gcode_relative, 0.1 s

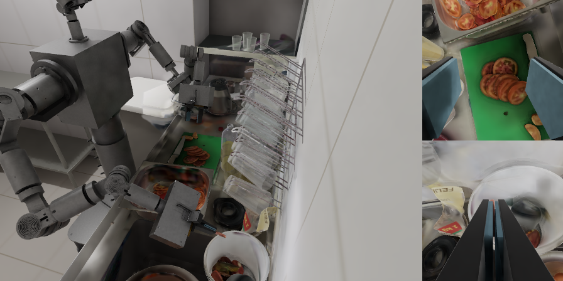R 616 -413 253, 83 13 -55, 0 -97 -22, 1. L 397 92 255, 1 -49 -87, -97 20 -12, 53. Camera 726 -793 888, -21 75 -63, 96 27 0

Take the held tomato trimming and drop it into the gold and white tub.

T1 G91 G1 X-0.7 Y-2.8 Z-0.8 A-0.3 B0.5 C-0.1 S0.0
T2 G91 G1 X0.0 Y0.0 Z0.0 A0.0 B0.0 C0.0 S52.9
